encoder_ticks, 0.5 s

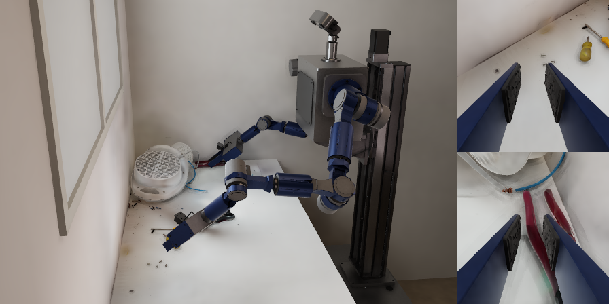R joints 86 -111 -71 -108 -13 47 -20, 415 -364 25, 72 -24 -65, -17 -97 18, 24. L joints -114 -44 101 -78 -79 64 46, 590 526 131, 55 -46 -70, -63 -78 0, 26. Camera 557 1775 858, -10 -93 -34, -99 10 0
3027,784,1239,817,1897,2588,1817,24,754,1551,3192,1164,1149,2772,2576,26

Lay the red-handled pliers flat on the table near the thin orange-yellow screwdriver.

3028,787,1242,831,1898,2578,1819,22,755,1550,3194,1162,1150,2773,2575,26
